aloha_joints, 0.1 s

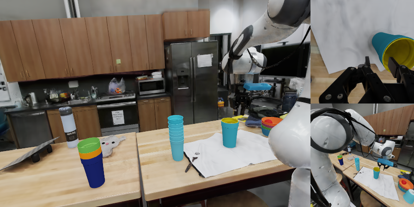R joints -9 -2 -15 -127 6 122 -28, 472 -194 182, -1 11 -99, 0 99 11, 41. Camera -215 454 491, 94 -24 -24, -27 -96 -9
[-0.159, -0.043, -0.268, -2.208, 0.105, 2.135, -0.497, 0.46]

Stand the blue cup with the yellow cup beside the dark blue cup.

[-0.150, -0.067, -0.256, -2.222, 0.090, 2.139, -0.461, 0.46]
